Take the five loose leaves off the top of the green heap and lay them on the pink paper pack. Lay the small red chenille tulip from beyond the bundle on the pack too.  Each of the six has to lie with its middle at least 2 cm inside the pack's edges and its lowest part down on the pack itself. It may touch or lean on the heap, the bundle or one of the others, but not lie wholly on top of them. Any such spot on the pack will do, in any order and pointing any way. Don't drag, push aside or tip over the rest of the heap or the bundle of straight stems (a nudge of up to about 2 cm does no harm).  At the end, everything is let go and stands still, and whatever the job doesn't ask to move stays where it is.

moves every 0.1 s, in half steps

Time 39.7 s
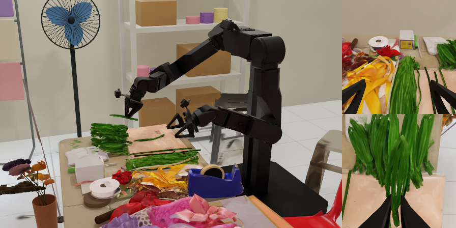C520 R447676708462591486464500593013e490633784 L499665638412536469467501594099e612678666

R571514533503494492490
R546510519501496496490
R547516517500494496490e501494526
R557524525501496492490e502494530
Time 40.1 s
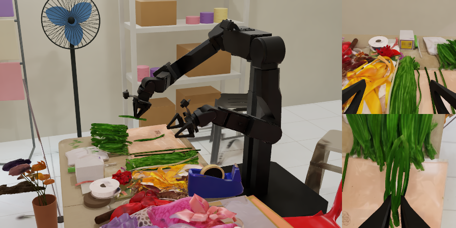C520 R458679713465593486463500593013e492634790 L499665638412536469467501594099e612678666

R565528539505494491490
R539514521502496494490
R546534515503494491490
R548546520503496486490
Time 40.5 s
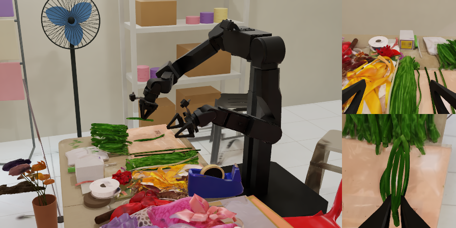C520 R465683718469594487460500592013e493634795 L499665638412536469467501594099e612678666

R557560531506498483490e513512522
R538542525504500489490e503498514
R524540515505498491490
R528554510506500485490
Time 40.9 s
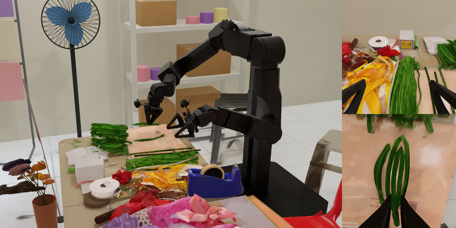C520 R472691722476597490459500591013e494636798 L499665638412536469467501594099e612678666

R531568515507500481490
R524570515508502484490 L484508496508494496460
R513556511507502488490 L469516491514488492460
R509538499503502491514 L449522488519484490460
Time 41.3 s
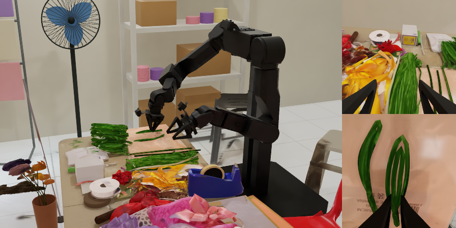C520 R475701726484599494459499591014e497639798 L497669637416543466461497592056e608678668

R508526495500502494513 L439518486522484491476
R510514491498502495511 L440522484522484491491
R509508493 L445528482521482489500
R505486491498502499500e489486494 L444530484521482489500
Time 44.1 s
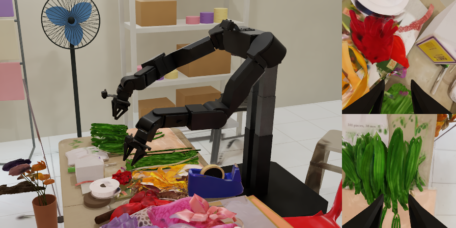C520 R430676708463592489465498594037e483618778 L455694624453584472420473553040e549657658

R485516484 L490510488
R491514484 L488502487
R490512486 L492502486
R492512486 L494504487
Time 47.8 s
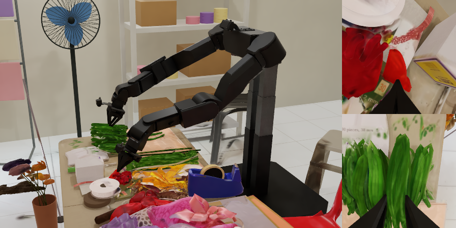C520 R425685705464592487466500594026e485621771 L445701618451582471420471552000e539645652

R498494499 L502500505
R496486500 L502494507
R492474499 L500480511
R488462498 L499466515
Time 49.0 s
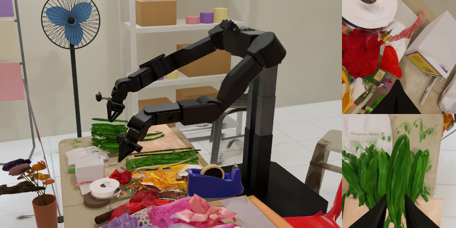C520 R426678703466593487466501594026e483618771 L446692622452583471419471552000e541648653

R491488507
R493490502
R498496499
hold
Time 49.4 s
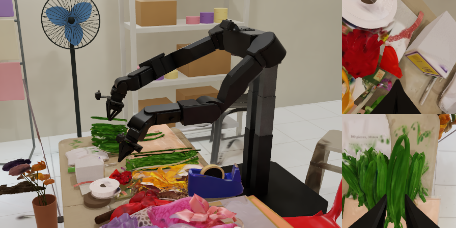C520 R425676704465593487466501594026e483617773 L446691622452583471419471552000e542648653

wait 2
R514502507 L506482513500506500500
R530504517501500498490 L513464524500510500500
R543508527501498496490 L519452535497516503500
R552516534504496495490 L523448541494520504500
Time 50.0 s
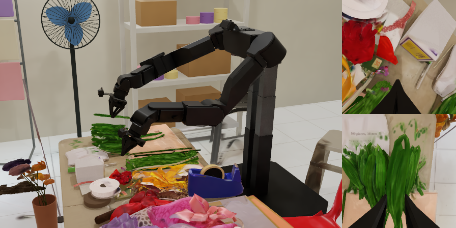C520 R429674708465593487467501594026e483617778 L449686629451584478424471558000e546652654

R555522529504496495490 L523450536493518506500
R559520526501496496490 L525466543496516505500
R561516526501494496490 L528478553497518503500
R561516531501494496490 L530488558497518503500
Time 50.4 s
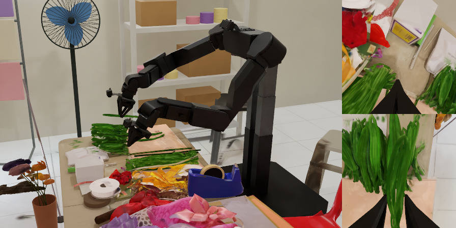C520 R439676714467594488466500594026e484619786 L455681640447583483432470567000e553659655

R560518533 L532496559497518503500e537524497
R561520531501496496490 L533496561497518501500e534520493
R564520528502494494490 L532494557496518500500
R559524530502496494490 L529496560497518503500
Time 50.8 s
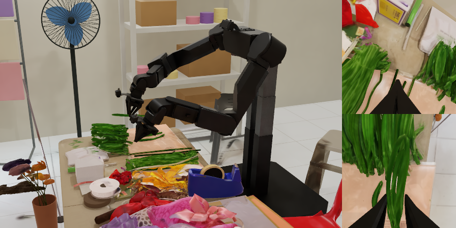C520 R449677720469594488465500594026e487622794 L461682652445583490441471575000e560663656

R559528532502496494490e520530537 L532500565499520502500
R558532534502496494490e521530535 L532500563497518501500
R557538530501498492490 L531502560497518501500
R549534529 L531504567499520502500e527512497
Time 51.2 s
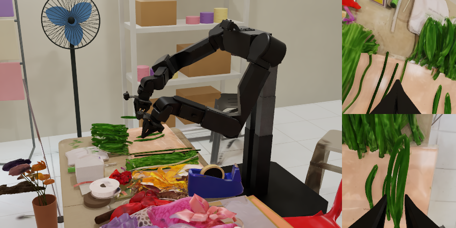C520 R458683726472595489463500593026e490626800 L468683665444583497451471582000e566667658

R548538526502498494490 L532508565499520502500e525510494
R548552526503498491490 L532518559497522501500
R540558525503500491490 L531530554498522499500
R537560526504500489490 L531538554499522497500
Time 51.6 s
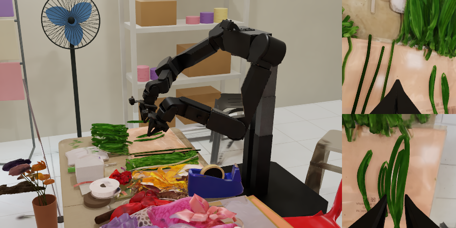C520 R466691730476597490462500593026e493630804 L474687677444583505465471589000e571670659

R530560524504500489490 L528550546499522497500
R522560521503502491490 L522558538498522499500
R515554518505504491490 L521556525499516497500
R513548516505504491490 L517558513498512493500
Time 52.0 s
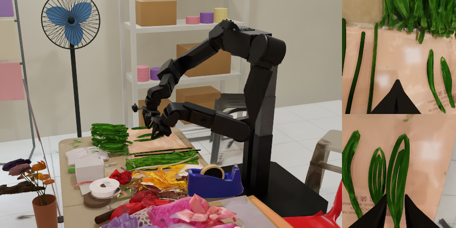C520 R469699733480598492462500592026e496634805 L477694686443581513478470593000e576672660

R507540509503502492490e516526497 L512554507498510495500
R509534503500502494514e516526497 L509542499498504495534
R508528501501504498513 L510536497500502494534
R502512494500502500510 L505524498500502496526
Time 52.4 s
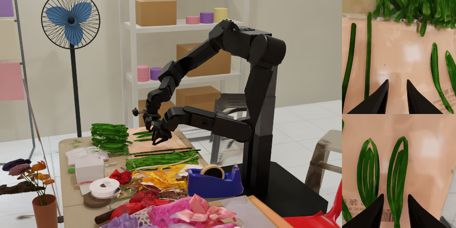C520 R471704735483598494462499593037e497636806 L478699687444582515481470594030e578672659

R501508492 L505516493497500497506
R498488493497502501500 L508498490494498498500
R496466494 L514482490492498499500
R481428489495504507500 L521448482488500504500
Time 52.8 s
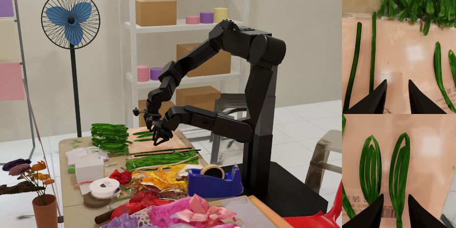C520 R472702734484599494464500593037e497635805 L480698685445583511480474594033e578672658

R460396481494506515500 L525422473484500509500
R441406476494504517500 L522428457483500511500
R440438472493502512500 L520446452486500510500
R443458475497506509500 L521460444486500508500
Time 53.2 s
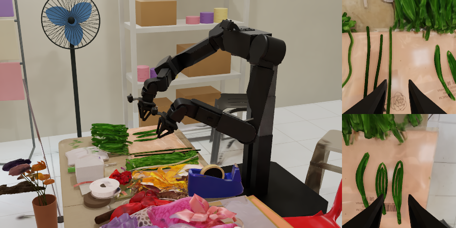C520 R462686731475597492466499594037e492628804 L484686677441580503481482597033e581671652

R459476483499506504500 L513476464492500504500
R450478473496504505500 L514478462492498504500
R438486471495506507500 L515474454490498505500
R423482467497508508500 L519464437485498505500e520478446
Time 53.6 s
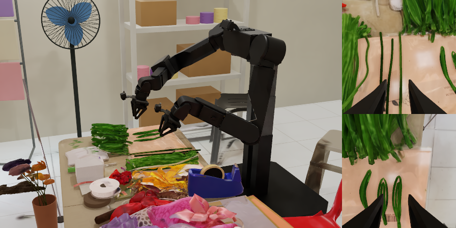C520 R452682727471595492468498595037e490626800 L487681670439579498481488597033e584669646

R448484474496506505500 L513476452490498505500e512480455
R446486478496506505500 L510472457490500505500
R441492476497506503500 L512468455490500505500
R424484468496508505500 L515460442486498508500
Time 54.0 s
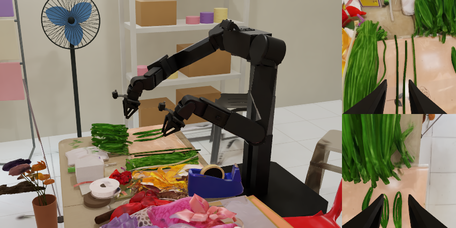C520 R441680723467594491470498595037e487624794 L491677661437577492480494598033e588666639

R448484473497506503500 L511472457492498505500
R450488480497508503500 L506474466494498504500
R441492476496506505500 L505474468492500504500
R428486469496508505500 L510472457490500505500e511474457
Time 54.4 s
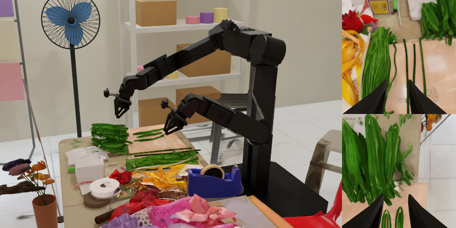C520 R430678718463592491472498596037e485622787 L493673655435575488480498598033e591664634

R449486477497506503500 L506478466494498504500e507476464
R449496481497508503500 L500486483
R446506480497506503500 L494490500
R442506477496508500500 L491490501
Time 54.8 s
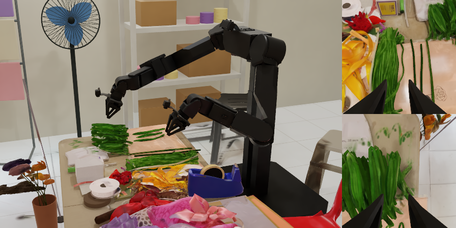C520 R420677714459591490473498596037e484620778 L495672651435575486478500598033e593662630

R453500476496508500500 L492490504
R463510491498508499500 L493492502
R475522497 L496496499e492488486
R484524498 Le493488485
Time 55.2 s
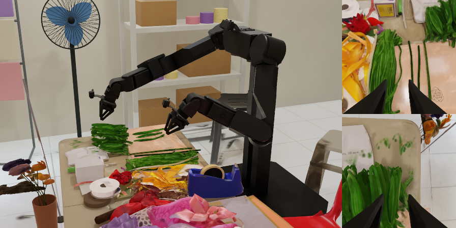C520 R414678712458590491475498597037e484618771 L494671652434574487479498598033e591661629

R489520494 L500498496
R491514490 L501498496
R491510490
R490510492
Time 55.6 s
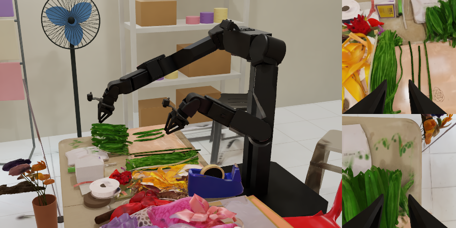C520 R411681711458590491475498597037e484618768 L494671652434574487479499598033e591660628

R490510492
R495510492 Le495488485
R498504493 Le494488487
R501500492
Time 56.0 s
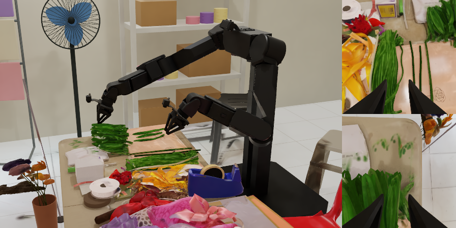C520 R410683711458590492476498597037e484618765 L494671651434574486479500598033e591659627

R501500492
R501498492
R501500492
R501498492
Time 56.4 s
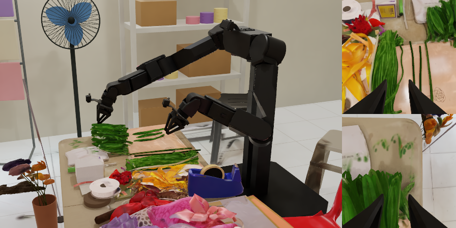C520 R410683711459591491476499597037e484618765 L494671651434574486479500598033e591659627

R500500494
hold
hold
hold
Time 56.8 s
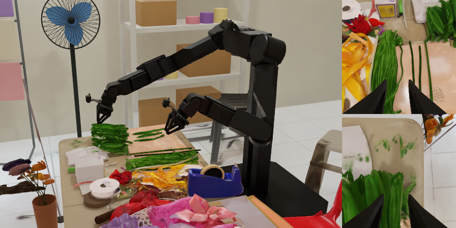C520 R410683710459591491476499597037e484618764 L494671651434574486479500598033e590659627

hold
L478510485504490500515
L455518471509480499515
L439530458513472499508
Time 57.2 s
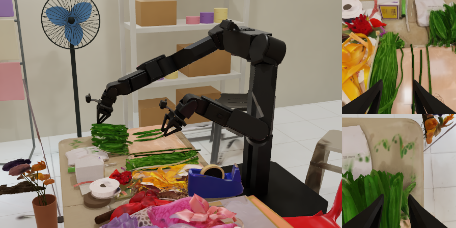C520 R410683710459591491476499597037e484618764 L489672649435574484472496596046e587659628

L439534452515468499500
L454534457512474496500
L453534459511476493500
L446532455512472496500
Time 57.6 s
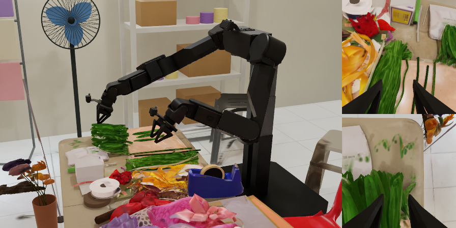C520 R410683710459591491476499597037e484618764 L479676642438576480456488589046e579661634

L451530461511474498500
L454534462512474496500
L451540459515472495500
L456534463512476496500
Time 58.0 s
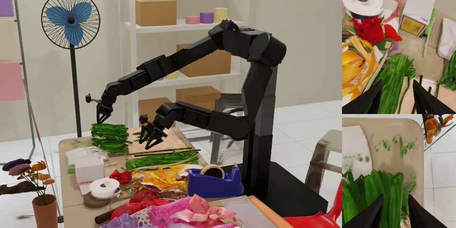C520 R410683710459591491476499597037e484618764 L470680636441577476443482580046e570660638

L454530462514476497500
L454540457517472495500
L458538463513476494500
L460538470511480493500
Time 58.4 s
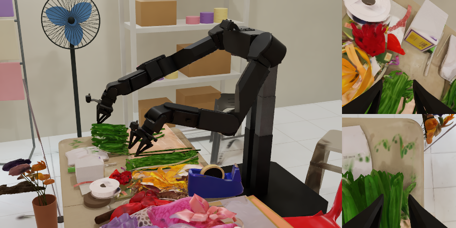C520 R410683710459591491476499597037e484618764 L459684628444578473431474568046e559657643

L462546469510480495500
L467548473511482493500
L480540484511488493500
L487536489507494494500
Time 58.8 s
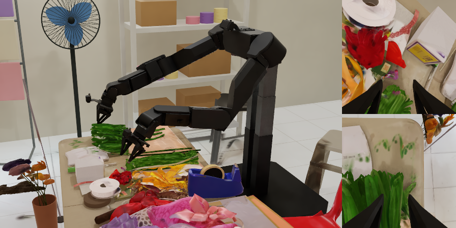C520 R410683710459591491476499597037e484618764 L452689623447580471425472559046e551653646

L489536490504498495500
L491534495504498495500
L492530497
L492526499
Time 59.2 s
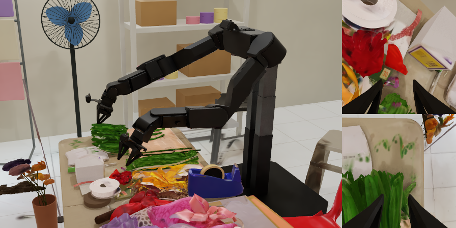C520 R410683710459591491476499597037e484618764 L449692622448580471424472559046e548650646

L494524500
L494522498
L494522500
L497522503
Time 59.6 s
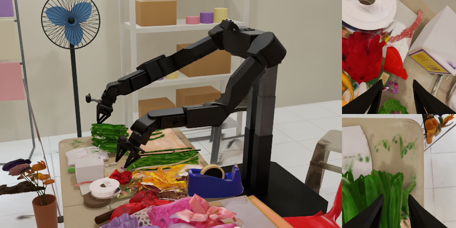C520 R410683710459591491476499597037e484618764 L447694620448580471424472559046e546649647

L500518504
L502514505
L502510505
L500508504
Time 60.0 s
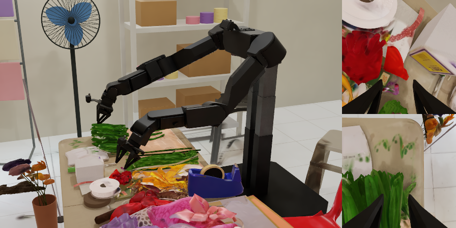C520 R410683710459591491476499597037e484618764 L447695620449581471424472558046e546648647

L500508504
L500506504
L501504503
hold
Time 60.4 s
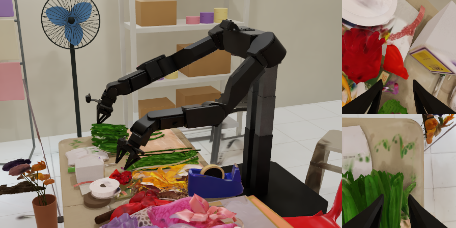C520 R410683710459591491476499597037e484618764 L447696621449581472424472558046e545648647

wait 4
L496512499
L490520498
L494518498
L494514498
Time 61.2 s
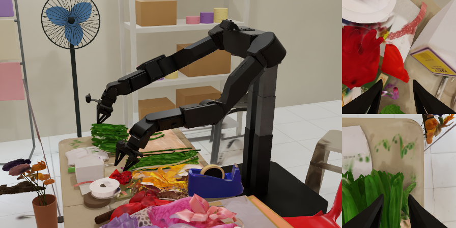C520 R410683710459591491476499597037e484618764 L446699621449581472424472558046e543646648

L493512495
L493514495
L497508497
L497508497
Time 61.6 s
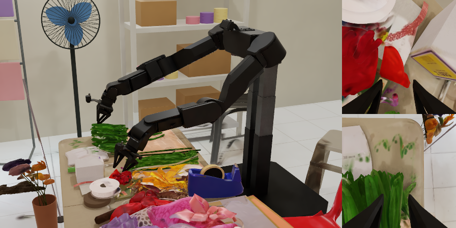C520 R410683710459591491476499597037e484618764 L445701620449581472424472558046e541644648

L495512496
L497510497
L497506497
L497504497
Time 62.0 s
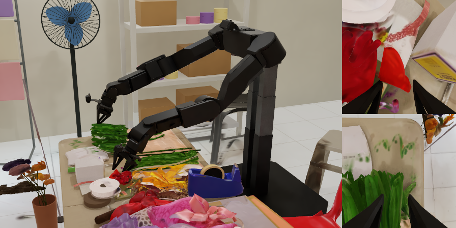C520 R410683710459591491476499597037e484618764 L444703619449581472424472558046e540642647

hold
hold
hold
hold
R496504500 L500500500500500500491
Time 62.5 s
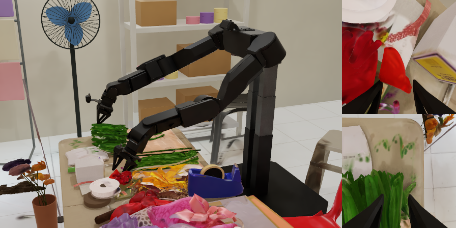C520 R410683710459591490476499597037e484618764 L444703619449582472423472558045e539642647

R492508499 L500502500500500500491
R492510499 L503502499500500500483
R494510498 L503504499500500500488
R496510500 L503502499500500500482
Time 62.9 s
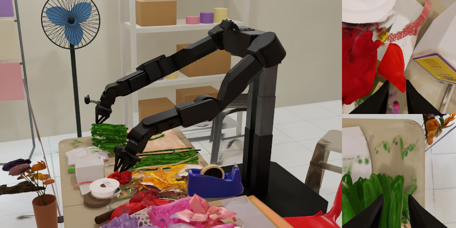C520 R409685710459591490476499597037e484617761 L444703619449581472424472558022e539642647

R497508503 L503502499500500500489
R499504504500502500472 L503502497498500499480
R500500500500500500472 L503502497500500500485
R501500498500500500484 L503502499500500500492
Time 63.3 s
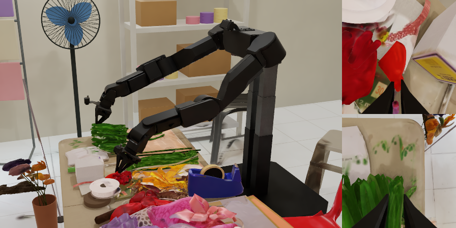C520 R408685710459591491476499597022e485617761 L444703619449581472424472558009e539642647

R501500498500500500488 L503502497498500499492
R501500498500500500488 L503502497498500499492
R501500498500500500488
R499494497 L498492499
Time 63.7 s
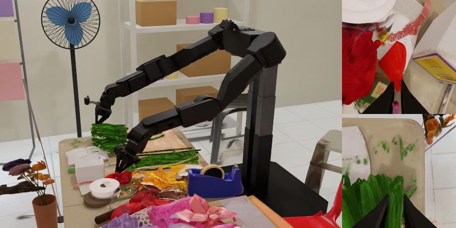C520 R408685710459591490476499597022e485617761 L444703619449581472424472558009e539642647

R496486499 L496484499
R492474497 L494472500
R491466497 L494464500
R496458500 L494454504
